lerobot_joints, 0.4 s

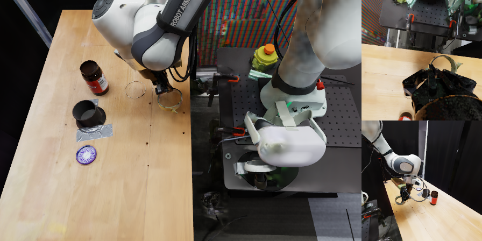R joints 5 7 0 -139 -2 127 -4, 387 34 104, -36 -6 -93, -18 98 1, 4. Camera 315 471 743, 4 -45 -89, -100 -7 -1
{"j1.pos": 5.2, "j2.pos": 7.3, "j3.pos": 0.5, "j4.pos": -139.4, "j5.pos": -1.9, "j6.pos": 127.0, "j7.pos": -4.1, "grip.pos": 5}

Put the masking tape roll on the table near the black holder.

{"j1.pos": 6.2, "j2.pos": 17.5, "j3.pos": 1.1, "j4.pos": -126.3, "j5.pos": -2.8, "j6.pos": 127.1, "j7.pos": -4.8, "grip.pos": 0}
